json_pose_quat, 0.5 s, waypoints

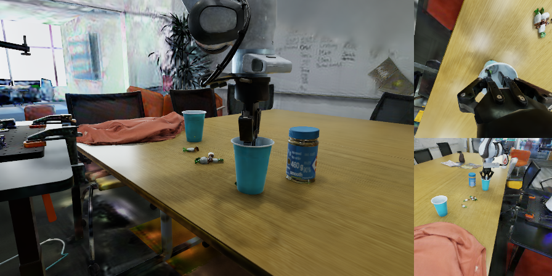R 547 -299 96, -1 0 -100, 77 64 -1, 26. Camera 158 -759 267, 50 83 -23, 86 -51 0
{"arm": {"position": [0.547, -0.299, 0.096], "rotation": [0.005, -0.426, -0.905, 0.003], "gripper": 0.026}}

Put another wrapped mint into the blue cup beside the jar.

{"arm": {"position": [0.550, -0.300, 0.096], "rotation": [-0.002, -0.426, -0.905, 0.003]}}
